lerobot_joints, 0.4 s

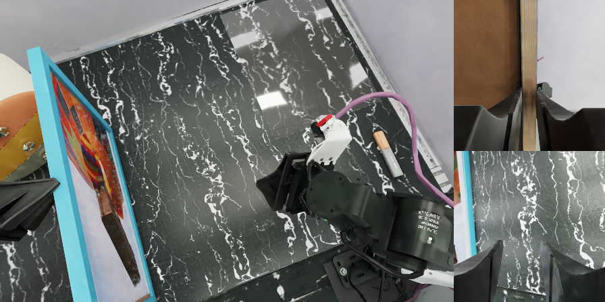R joints 48 54 49 -36 21 57, 221 -116 195, 75 27 -61, -9 -87 -49, 42. L joints 13 70 54 10 72 -84, 304 203 333, 52 -86 -3, 2 -2 100, 15. Camera 142 2 757, 27 -10 -96, -35 -94 0
{"right_j1.pos": 48.1, "right_j2.pos": 54.3, "right_j3.pos": 48.9, "right_j4.pos": -36.4, "right_j5.pos": 21.4, "right_j6.pos": 57.0, "right_grip.pos": 48, "left_j1.pos": 12.6, "left_j2.pos": 70.5, "left_j3.pos": 53.9, "left_j4.pos": 9.7, "left_j5.pos": 72.2, "left_j6.pos": -83.7, "left_grip.pos": 17}

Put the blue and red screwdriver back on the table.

{"right_j1.pos": 52.9, "right_j2.pos": 58.6, "right_j3.pos": 51.2, "right_j4.pos": -16.7, "right_j5.pos": 23.3, "right_j6.pos": 68.3, "right_grip.pos": 49, "left_j1.pos": 12.6, "left_j2.pos": 70.5, "left_j3.pos": 53.9, "left_j4.pos": 9.7, "left_j5.pos": 72.2, "left_j6.pos": -83.7, "left_grip.pos": 0}
